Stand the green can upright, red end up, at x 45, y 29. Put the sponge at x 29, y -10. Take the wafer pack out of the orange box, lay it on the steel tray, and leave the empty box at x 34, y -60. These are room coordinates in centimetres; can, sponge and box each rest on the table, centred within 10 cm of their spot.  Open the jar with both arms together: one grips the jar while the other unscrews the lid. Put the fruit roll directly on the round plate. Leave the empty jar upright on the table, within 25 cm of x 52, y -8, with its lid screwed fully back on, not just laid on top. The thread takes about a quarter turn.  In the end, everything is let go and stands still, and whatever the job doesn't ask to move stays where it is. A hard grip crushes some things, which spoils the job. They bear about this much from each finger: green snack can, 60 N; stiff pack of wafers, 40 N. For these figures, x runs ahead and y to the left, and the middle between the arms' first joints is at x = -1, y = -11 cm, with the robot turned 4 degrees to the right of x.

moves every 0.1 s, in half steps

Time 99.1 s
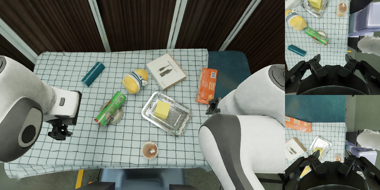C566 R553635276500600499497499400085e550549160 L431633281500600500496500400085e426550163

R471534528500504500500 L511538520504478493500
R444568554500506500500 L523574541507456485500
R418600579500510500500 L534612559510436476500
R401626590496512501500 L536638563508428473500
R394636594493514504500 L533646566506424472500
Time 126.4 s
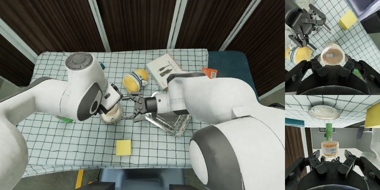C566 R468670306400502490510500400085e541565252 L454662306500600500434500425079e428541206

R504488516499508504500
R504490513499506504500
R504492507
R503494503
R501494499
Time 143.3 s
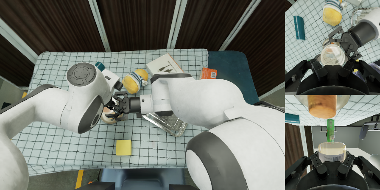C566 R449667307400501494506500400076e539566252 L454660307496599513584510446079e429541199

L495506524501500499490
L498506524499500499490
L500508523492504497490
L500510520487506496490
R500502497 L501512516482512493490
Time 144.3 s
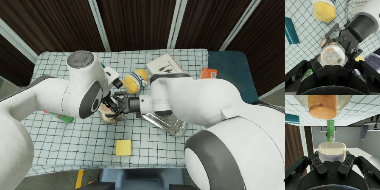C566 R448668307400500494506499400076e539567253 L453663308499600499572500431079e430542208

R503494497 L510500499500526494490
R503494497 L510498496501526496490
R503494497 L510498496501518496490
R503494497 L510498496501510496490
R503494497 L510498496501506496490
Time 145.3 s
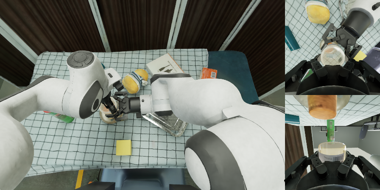C566 R449668307400500494506499400076e539567253 L454663307499600499562500422079e430542208

R500494500 L506498497
R497494500 L506498497
R497494500 L503500497
R496496499
R496498499
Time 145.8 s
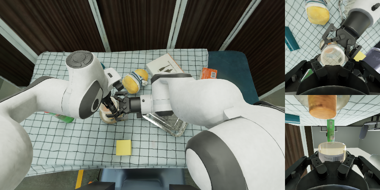C566 R449668307400500494506499400076e539566252 L454662307500600499562499422079e429541207

R496498499
R496498501
R496498501
R496498501
R496498501
R496498501 L501506501497506500490
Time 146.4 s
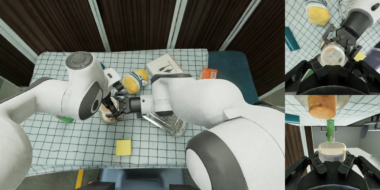C566 R449668307400500494506499400076e539566252 L454662307501600500562500422079e429541207

R496498501 L501510504497512500490
R496498501 L501512504497526500490
R496498501 L503512503497538500490
R496498501 L503510503497554500490
R496498501 L504510501497566500490
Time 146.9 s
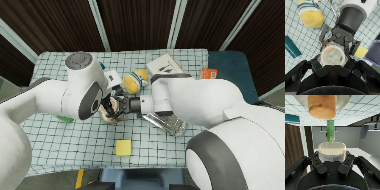C566 R449668307400501494506499400076e539566252 L454663307501600500543499410079e429541207

R496498501 L504506501499594501490
L504504499500616500490
L504504499500634500490
L504504496500642500490
L503504494499634501490
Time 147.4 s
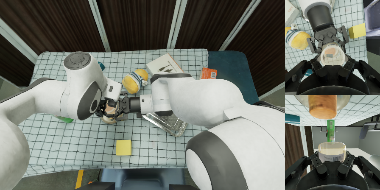C566 R449668307400501494506500400076e539566252 L454663307502600500466500406079e428541207

L503504494500622503490
L503504494500596503490
L501502496500574503490
L501504496499548504490
L500500500500500500490
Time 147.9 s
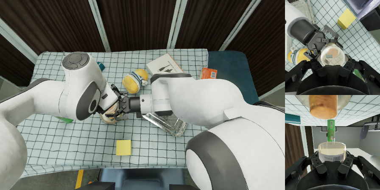C566 R449668308400501495505500400077e539566252 L454662307503600499428502431079e427541206

R499498496 L500500500500500500490
R499498496
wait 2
L503502503
L503494503
L503486503
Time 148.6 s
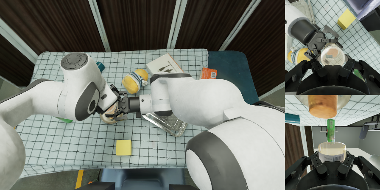C566 R448667307400501494506500400076e539566252 L454662306503600500429502430079e427541206

R503500497500500500514 L503486503
R503502497500500500509 L503488503
R504504499500500500509 L504490504
R504506499500500497507 L504492504
R510518507502504493500 L500492506
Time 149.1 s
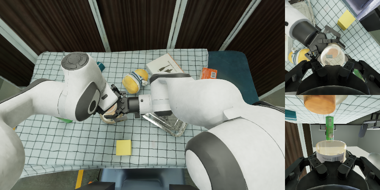C566 R448665306400497492508500400085e539566252 L455662306503600500428502431079e427541205

R511520509502504493500 L497492506
R511520509502504493500 L497492506
R510518507502504493500 L497492506
R508514506 L496494504
R506508503 L496496501
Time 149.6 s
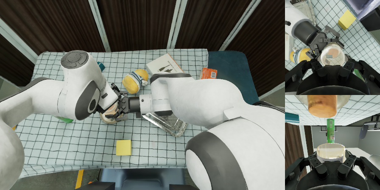C566 R449667307400500494506500400085e539566252 L455660307503600500428503431079e427541205

R503504500 L496498499
R520502500 L494502497
R537500501 L494502497
R566496503 L494502497
R588488504 L496502499
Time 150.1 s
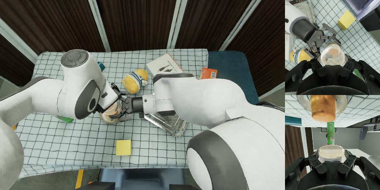C566 R454669307400503494506500400085e541565252 L455660307503600500428502431079e427541205

R617476506 L496502499
R638470508 L496502499
R655468514507492493500
R664470517516484482500
R659472527526472464500
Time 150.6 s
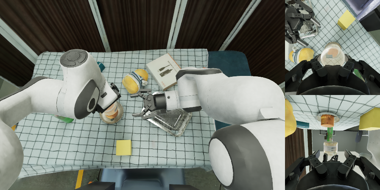C566 R482668309401511489512505401085e549562249 L454660307503600499428502430079e427541205

R648472535533464451500
R638476542538458441500
R632484548539456437500
R631492549541456436500 L484514532
R631498549541456436500 L471526565500500503490
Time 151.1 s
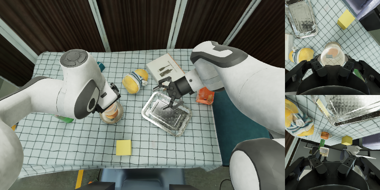C566 R512665314420553471544519412085e553555241 L453660307503600499428502431079e427542207

R632502548542456434500 L457538597
R632504545542456434500 L451550622
R634502544544454436500 L451560633501500504490
R635500542542452437500 L452566638
R636500541542450437500 L459576628
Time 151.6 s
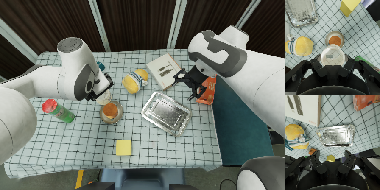C566 R541665323462589474574512434085e552551234 L444667324501600499428500431079e430545222

R636500541542450437500 L465580620500500503490
R635502536541450439500 L473590604
R635502531541450439500 L477596592
R635514525539450440500 L483600583
R634526524539452440500 L484604576
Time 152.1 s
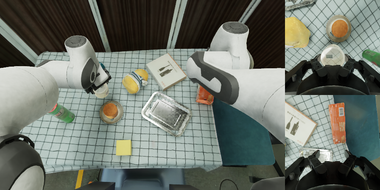C566 R567665332506600494591492459085e552549229 L437680337498600498427497432079e433552240

R596562510528464457500 L493576559504496496490
R558592500517478472500 L501548544504496496490
R523616495507488487500 L508522531504496496490
R506632503502496493500 L512506524503498494490
R501604510 L514500520504498493490
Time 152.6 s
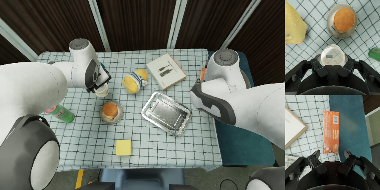C566 R579680332525596512594479473085e553550231 L435689343498600498427497431079e434558248

R504572513 L512504516503498494490
R505540514 L508506511
R505518517 L505508509
R505510517 L504508507
R507510516 L504508504
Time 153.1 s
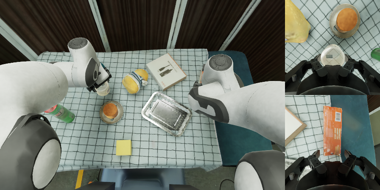C566 R579685332525596511594479473085e552552236 L436689345500600499428499431079e434558249

R505514511 L503504503
R504514507
R503514503
R501508501
hold
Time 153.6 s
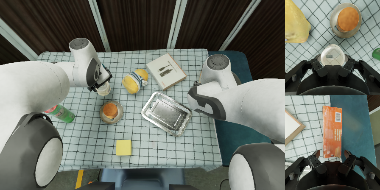C566 R580687334526596511593477472085e552554239 L437689345500600499428499431079e434559249

R501496499
R500494497
R499494496
R499496496
R499496496
R499496496
R499496496
R499494496
R499494496
R497494497
R497494497
R497496497
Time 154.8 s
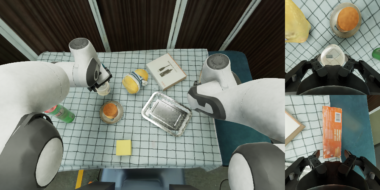C566 R580687334527596510593477472085e552554239 L437689345500600499428499431079e434559249

R499496496
R499498496
R499500496
R499502496
R499502496
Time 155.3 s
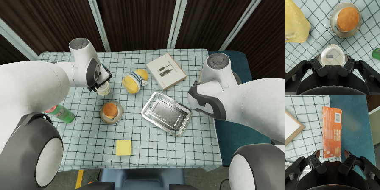C566 R580686334527596510593477472085e552554238 L437689345500600499428499431079e434559250

R495522489 L500518494
R492540480 L497540491
R490550484 L499548493
R494558494 L499552496
R500556506 L500542503
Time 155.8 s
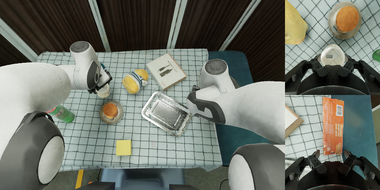C566 R579691329526596509593477473085e551554239 L436693343499600498428498431079e434559250

R503556514 L501532507
R505546517 L503522509
R507536519 L503516509
R508526520 L503514509504500499514
R508520523 L503514509503500500506
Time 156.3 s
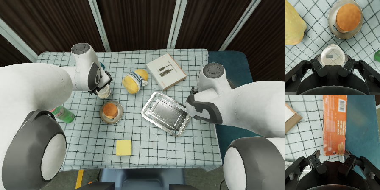C566 R578695329526596509593477473085e551556241 L436695344499600499428499430081e435560251

R508518523 L503514506501500499506
R508518520 L503512503
R507516516 L503508503
R505510511 L501504504
R503504506 L499500504
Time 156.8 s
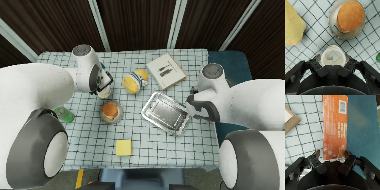C566 R579698331526596510593477472085e551558244 L437697344499600499428499430085e435561252

L497498506
R499494499 L499496504
R499494496 L499496504
R499494496
R506496494501498501500
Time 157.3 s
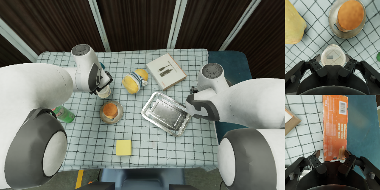C566 R579698332527596510593477472085e551558245 L436696344500600500428500430085e434561252

R513496493
R517496492501494501500
R520498489499492501500
R521500488499490504500 L500486497
R521502485498490507500 L500472497
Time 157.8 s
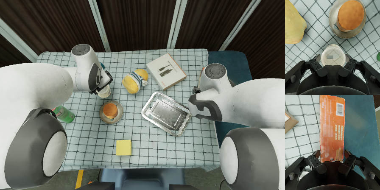C566 R583698332527596512594477473085e552558245 L436696345500600500428500430085e434561252

R517506486501490513500 L500448497
R512510486502490520500 L500428494
R507512487504490527500 L499398490
R506512486504492530500 L497376483499498501500
R506512486505492528500 L500366450496484493500
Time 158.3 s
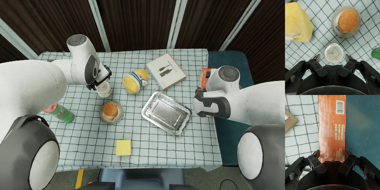C566 R585700332515598515597489477085e559559245 L438683346502600500428501430085e433556246

R504512487504494527500 L500364419493472487500
R500518489504494521500 L504376380489454477500
R497526491503494514500 L507388346486440471500
R493532493501496510500 L512398325485434467500
R492538494501496507500 L513402315484430466500
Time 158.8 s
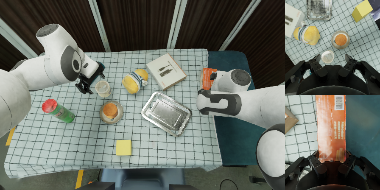C566 R587702331506598517598498478085e567559244 L440661329520598495452506413085e428546225

R490532496500496506500 L515404311484430466500
R493520498501496504500 L515404314482430464500
R494510500 L515404314482430464500
R496504501 L516406315484428463500
R496502501 L511436362489448474500
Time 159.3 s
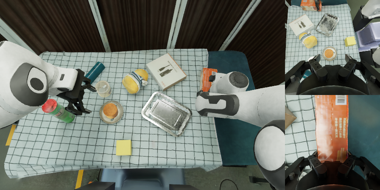C566 R586705330505598517598498478085e567561246 L443643302543590498492502400085e423541194

R496502501 L507466404495468486500
R496502501 L505494442496482493500
R496504501 L505508468494488497500
R497504500 L503514477493492498500
R497504500 L502514482493492498500
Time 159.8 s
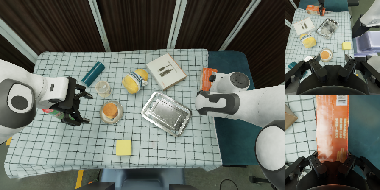C566 R586705330504598517598500480085e568561246 L444640294547588502501502400085e422544180

L500510486494494500500
L500504489
L500500494
L501496496
L503496497
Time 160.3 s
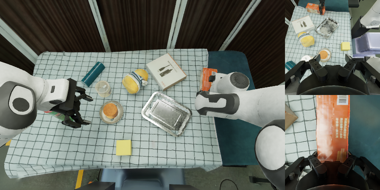C566 R586706330504598517598500480085e568561246 L444641293547588501503499400085e422544180

L500496497
L500496497
hold
hold
L496502499
